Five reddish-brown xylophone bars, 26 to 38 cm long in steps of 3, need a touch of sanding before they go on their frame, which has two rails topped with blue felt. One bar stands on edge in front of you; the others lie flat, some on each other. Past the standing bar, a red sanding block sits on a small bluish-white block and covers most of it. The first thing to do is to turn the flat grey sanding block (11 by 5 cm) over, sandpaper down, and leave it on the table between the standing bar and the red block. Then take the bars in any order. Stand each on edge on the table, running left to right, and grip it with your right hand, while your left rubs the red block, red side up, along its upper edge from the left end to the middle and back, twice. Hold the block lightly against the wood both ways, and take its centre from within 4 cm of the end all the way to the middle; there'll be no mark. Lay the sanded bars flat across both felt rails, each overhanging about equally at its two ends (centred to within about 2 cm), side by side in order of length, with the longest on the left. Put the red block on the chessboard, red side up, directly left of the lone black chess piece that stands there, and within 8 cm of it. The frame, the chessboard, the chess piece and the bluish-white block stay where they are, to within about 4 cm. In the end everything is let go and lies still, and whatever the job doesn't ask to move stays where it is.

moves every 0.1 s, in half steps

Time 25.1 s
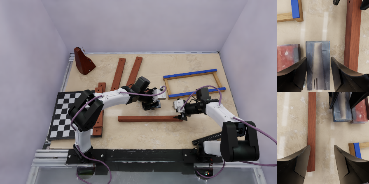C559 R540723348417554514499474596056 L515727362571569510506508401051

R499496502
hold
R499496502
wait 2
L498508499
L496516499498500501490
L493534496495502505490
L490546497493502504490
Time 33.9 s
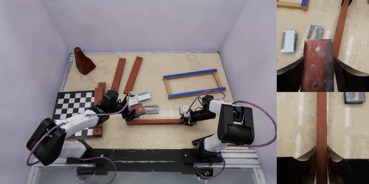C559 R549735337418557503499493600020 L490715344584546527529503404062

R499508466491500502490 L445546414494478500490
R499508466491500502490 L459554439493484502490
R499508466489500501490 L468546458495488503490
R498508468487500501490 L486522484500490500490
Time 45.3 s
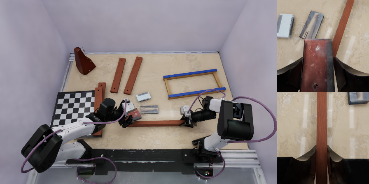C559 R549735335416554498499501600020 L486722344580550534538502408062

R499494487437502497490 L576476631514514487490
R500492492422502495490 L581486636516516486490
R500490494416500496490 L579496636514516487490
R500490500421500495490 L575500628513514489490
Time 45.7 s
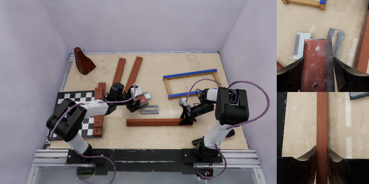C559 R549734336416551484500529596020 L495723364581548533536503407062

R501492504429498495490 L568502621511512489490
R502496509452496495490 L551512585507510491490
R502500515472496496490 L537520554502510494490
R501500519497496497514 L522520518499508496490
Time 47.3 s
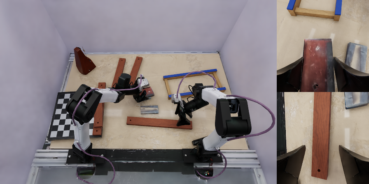C559 R542727339427567487504524597079 L504728382585545529531504405062

R382454583569532453500
R381472571567528454494
R381478565562524457500
R399486551547516472500
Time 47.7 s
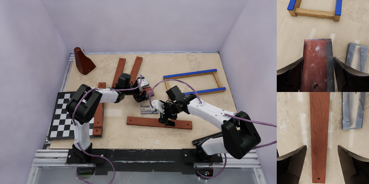C559 R526728338450587502504499600073 L505728382585544529531504405062

R412490542533508484500
R434482550525508499500
R445474555520508510500
R450464555520506518500
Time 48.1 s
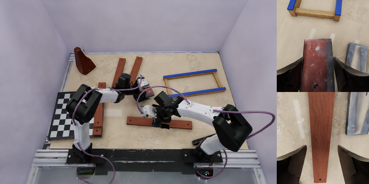C559 R523732337464593506504496600073 L505728382585544529531504405062

R446456552519504522500
R445454549520502524500
R443452549520502524500
R445454547518502524500
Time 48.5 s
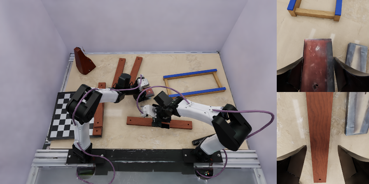C559 R523733338464593507505495600073 L505728382585544529531504405062

R444454547518502524500
R449458542518500524500
R461470529514500518500
R475482514507498512500
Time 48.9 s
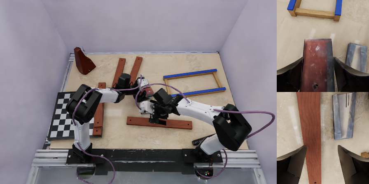C559 R518729343458590513507489599073 L505728382585544529531504405062

R484488506504498507500
R489490501502498507500
R494492498
R499494498
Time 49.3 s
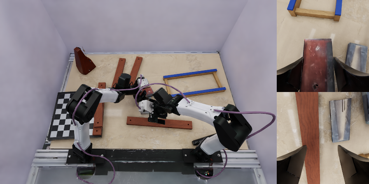C559 R516727344455588515507487599073 L505728382585544529531504405062

hold
R503502497
R505504497
R505504497
R505504497
R505504497
R505504497
R505504497
R505504497
R506512493495500495500 L498504499
R507520489493502494500 L498508499
R513540477489502489500 L497518497498500501490
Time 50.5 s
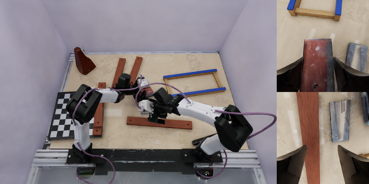C559 R516727344454588515507487599073 L505729382585544529531504405062

R518560465482504483500 L495528495495500503490
R522574456477504479500 L494536492493500502490
R527582454476502475500 L492538492493500504490
R527568464481502478500 L492532492493500502490
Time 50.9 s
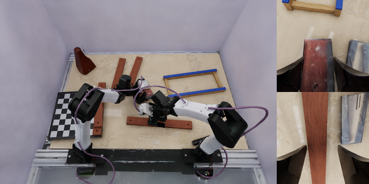C559 R517734340460591507507495600073 L504733382584547528531502405062

R523556471486502482500 L492524492
R520542479490502485500 L493514494496500501525
R519536484491502487500 L491514493496500501525
R518528488494502490460 L492514492496500501524
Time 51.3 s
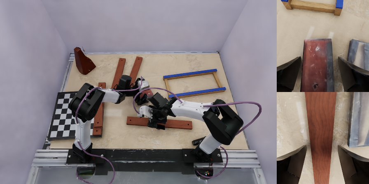C559 R518738337464593503507499600068 L504734382584547528531502405085

R517524490496502491460 L492514492
R515522492496502491460 L491502493498500499500
R515520492496502491460 L493492494500500500500
R515520492496500491460 L492460498505500495500
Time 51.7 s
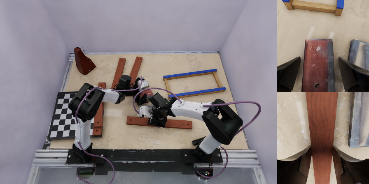C559 R518738337464593503507499600046 L504734382584546528531502405086

R515520492496500491460 L492428500512498493500
R523506484493500488490 L460414495507490496500
R531490477490500485490 L428406490501480498500
R534454476490500485490 L380428477486468505500
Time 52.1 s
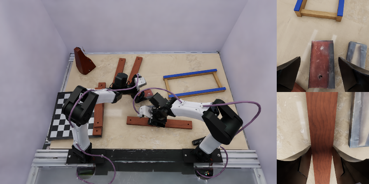C559 R519738337464593503507500600046 L499723383584542534535506407086

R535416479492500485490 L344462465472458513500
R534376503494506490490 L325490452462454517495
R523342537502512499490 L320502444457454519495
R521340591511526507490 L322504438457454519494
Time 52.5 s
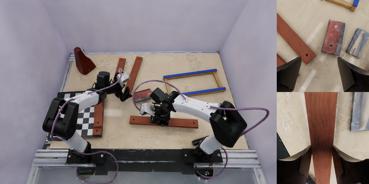C559 R523728335472596497509506599046 L477716382574548547553500415082

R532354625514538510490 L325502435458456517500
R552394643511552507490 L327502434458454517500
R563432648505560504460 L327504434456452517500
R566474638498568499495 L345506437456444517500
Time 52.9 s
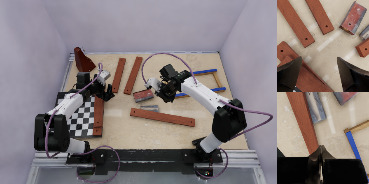C559 R529710361467593514538499593000 L446713377554562557577491437080

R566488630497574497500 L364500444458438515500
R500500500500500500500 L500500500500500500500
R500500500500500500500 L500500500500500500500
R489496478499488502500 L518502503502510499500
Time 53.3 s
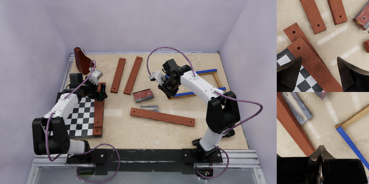C559 R533713367473595515551501586000 L438714376545567559584490447080

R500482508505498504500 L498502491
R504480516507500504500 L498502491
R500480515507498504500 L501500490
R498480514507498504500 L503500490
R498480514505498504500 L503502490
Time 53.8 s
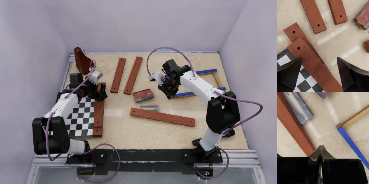C559 R533713367473595515551502586000 L438714376545567559584490447080

R487480515518490509514 L494504484491490502500
R475480514530482512513 L486508475485476502500
R461488483545468517540 L475506462473452507500
R451494451554456521535 L466502449466434511500
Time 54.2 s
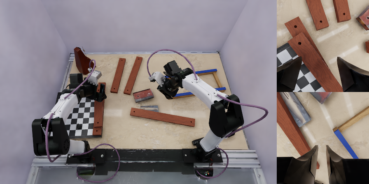C559 R532713366468592523545494589030 L436714374538572559589488457080

R443506422558450522540 L465496438463420515500
R437510418560452525533 L464492434460414516500
R451530428543462518524 L466486443465418515500
R469546438526472509511 L467480454469422516500
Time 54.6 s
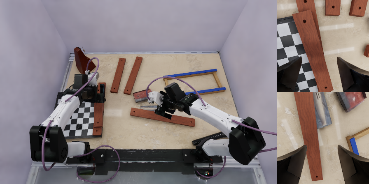C559 R526718349453582531524478594073 L433714366514583553599490490080

R485542471512486501500 L477490469475442514500
R495536488505494497500 L487502480478460511500
R495518503 L489514489483476510500
R495514505 L490522491483484508500
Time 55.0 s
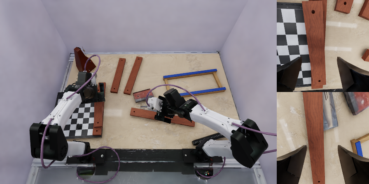C559 R525721347451581532521476595073 L432714364503589546600493507080

R498516499 L491512493490488508500
R501516498 L494502498496492505500
R501514496 L496494501501494504500
R501514496 L495494503501494504500
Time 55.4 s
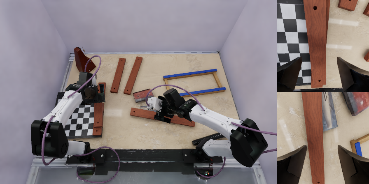C559 R524722347451581532521475595073 L432716363502590543599494509080

R501514496 L495494503501494504500
R501510498 L495494503501494504500
R502504501 L497494503501496504500
L498494501
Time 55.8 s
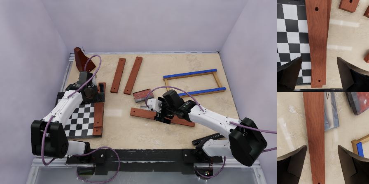C559 R525723347452582532520475595073 L432715363500590544599495511080

hold
hold
hold
hold
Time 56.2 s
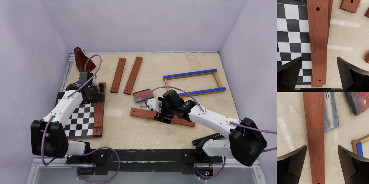C559 R525723347452582532520474595073 L431715363499590543599496511080

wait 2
R500504500498502499500
R501510498497502497500
R499528496492502492500
R500544494485504486500
R496556493482504483500
R495556495480504484500
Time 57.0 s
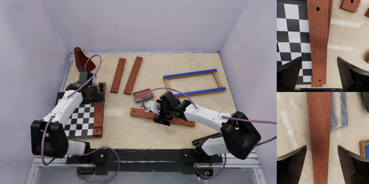C559 R526731345460588525517480597073 L431715363498590543599496511080

R491540502485504487500
R485524508489506493500
R482506514495506496500
R482496514
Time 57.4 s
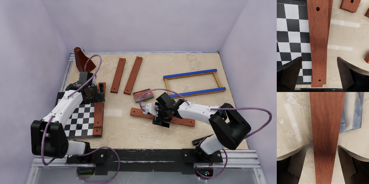C559 R526738344466592519516486598073 L431715363498590543599496511080

R484490512
R487488511
R487488511
R487488511
R487488511501504504495
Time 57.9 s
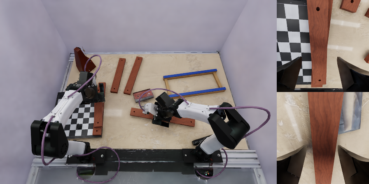C559 R526738344466592519517486598073 L431715363498590543599496511080

R489490509501504502495
R495494505
hold
hold
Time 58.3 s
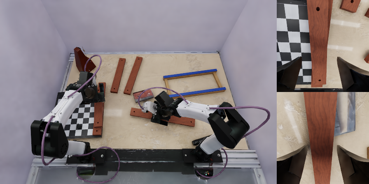C559 R524736346465591520518486597069 L431715363498590543599496511080

hold
R502502499498500499460
R501502498498500499460
R501502498498498499460
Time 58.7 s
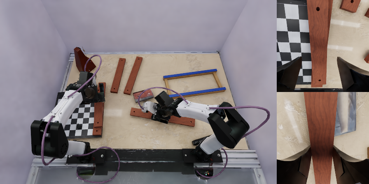C559 R524736345465592520519486597046 L431715363498590543599496511080

R502500499498500499460
R502500499500500500460
R502500499500500500460
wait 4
R508494486490498497490
R515488475483498493490
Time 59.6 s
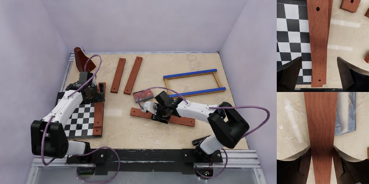C559 R524736345466592519518487597046 L431715363498590543599496511080

R517460467473496493490
R517434469469498493490
R514404495472504496490
R509386519477508502490
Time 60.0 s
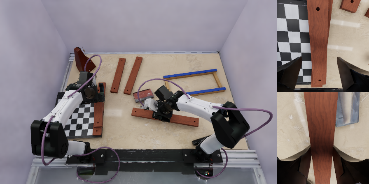C559 R526727344470595508520498598046 L431715363498590543599496511080

R518386557486520505490
R529398585492528506490
R543430607495544503490
R549452623497554503490
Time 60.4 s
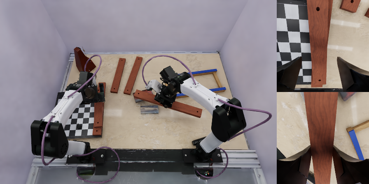C559 R529713357469594512534500594046 L431715363498590543599496511080

R549474622497564503490
R549482622499570504490
R546486610501574502490
R542482603503576503490
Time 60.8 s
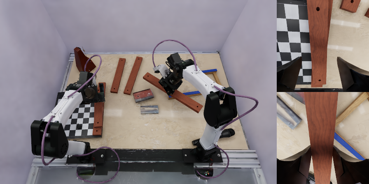C559 R538712378475595520566502575046 L431715363498590543599496511080

R538482594505576504490
R536480589505578504490
R532486586507578504490
R530494585510578503490
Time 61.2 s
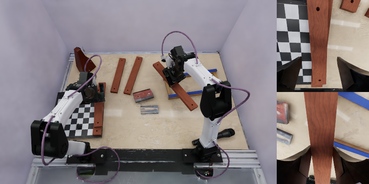C559 R542713390483595527588502548046 L431715363498590543599496511080

R527514576512572503490
R524528571512566503490
R519528557512548503490
R514522545510532503490
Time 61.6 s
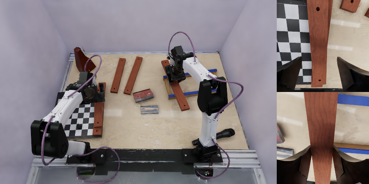C559 R545720396491595529598502522046 L431715363498590543599496511080

R509504536512520501490
R507490529512512501490
R503484526512508501490
R504484524512506501490
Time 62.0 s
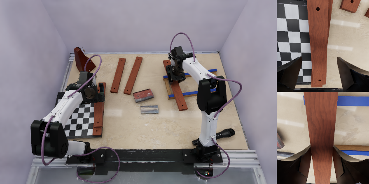C559 R545721397493595529598502517046 L431715363498590543599496511080

R504484522513504499490
R504484522513504499490
R505484520511504499490
R504486516508502500490
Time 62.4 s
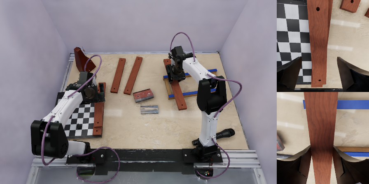C559 R546721399493595532599501516046 L431715363498590543599496511080

R504486509506502502490
R502488507
R499488504
R498488501
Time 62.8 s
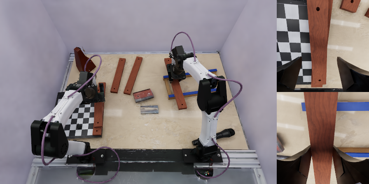C559 R546721400494594533599501515046 L431715363498590543599496511080

R498488501
R496490501
R498490501
R496490501
R496490501
R498490501
R498490501
R498492501
R498494499
hold
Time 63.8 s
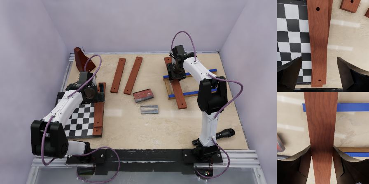C559 R546719400493594534599502515046 L431715363498590543599496511080

hold
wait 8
R499506502 L500508500498500501500
R498510506502500501490 L501514498493498502500
R498522508 L501534496487498503500
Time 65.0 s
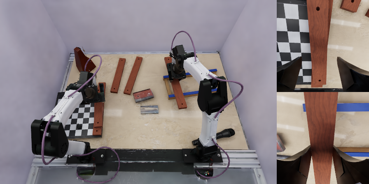C559 R546719401493594535599502515046 L431716363498591542599497511080

R499536510 L500550492478498504500
R500552508 L500558492476498506500
R501570502 L501562490473498507500
R504580495 L500546494480498505500
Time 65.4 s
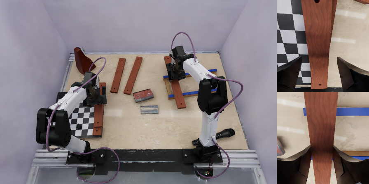C559 R546722402493592537599502515046 L432725362497596529599500511080

R504582493492500498490 L499532496486498505500
R504574493492500498490 L496514499495496505500
R504568493490500497490 L498502501
R505564491490500497514 L498500501
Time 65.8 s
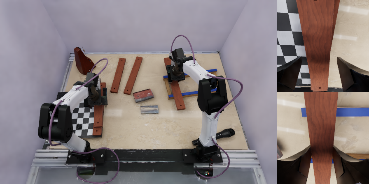C559 R546725402492592538599502515046 L432728361496596526599501511080

R505562489488500497511
R506560487488500497511 L497502497
R507560481487500496500 L497502497
R508554477485500496500 L497502497
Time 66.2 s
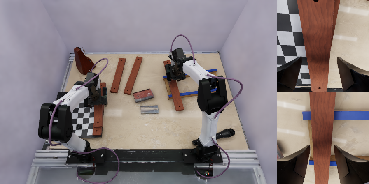C559 R546724404492591540599502515057 L432728362495596526599502511080

R509546475485500496500 L497502495
R506520477488498497500 L497500495498498501491
R503494480492496498500 L499500496498500499491
R499470473499488504500 L499500496498500499460
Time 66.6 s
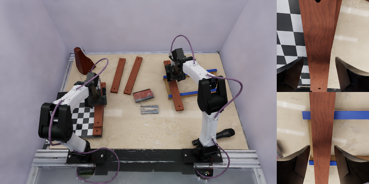C559 R546724403492591540599502515057 L431728362494596526599502513067

R496446468506478510500 L499500496498500499460
R496434445512464516500 L499500496498500499460
R500444419511452520500 L499500496498500499460
R503468397508444523500 L499500496498500499460
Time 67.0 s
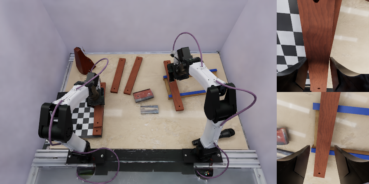C559 R546712396480587546596508528057 L431728362494596526599502513046

R501484390506438524500 L499500496498502499460
R500490388505434526500 L498488485494500500490
R496488385505432526500 L496478476489502501490
R495486384509432527500 L497446472488504505490
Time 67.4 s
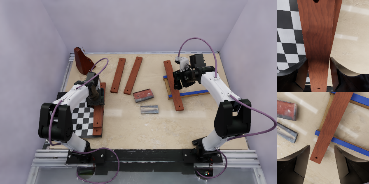C559 R549706381459580544584515552057 L431727360494597523599503512046

R492486378507434529500 L498418477492506506490
R487494374507434527500 L515404483501518513490
R484500377507434527500 L532402488507530519490
R478510376509434527500 L556424478511546526490
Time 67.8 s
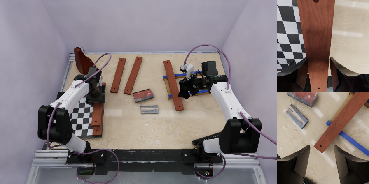C559 R550700366441571539566515573057 L435716359491597522600508504046

R474516377510434530500 L568444471510556532490
R471518374510436530500 L572464464513560535490
R469516373512436530500 L572470466515560535490
R470514382510442530500 L573472470522560533490
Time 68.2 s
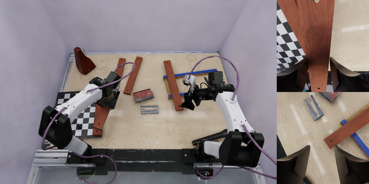C559 R550700352427562528543510590057 L450713352486595528593522472046

R472514391506448531500 L572474472524560534490
R474516414497462526500 L572476472526560532490
R477518433490474522500 L571478474529560531490
R477518448485484519500 L571482476531560529490
